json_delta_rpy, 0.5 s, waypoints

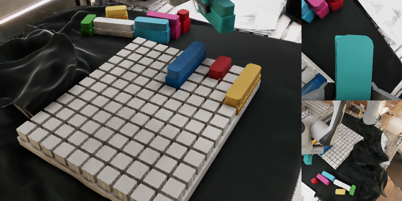R 690 -90 142, 9 -25 -96, 73 -64 23, 32. Camera 73 -330 425, 62 44 -65, 53 -84 -6

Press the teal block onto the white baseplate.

{"arm": {"position": {"x": -105.6, "y": 63.3, "z": -14.0}, "rotation": {"roll": -0.4, "pitch": -0.9, "yaw": -38.5}, "grip": 0.00}}
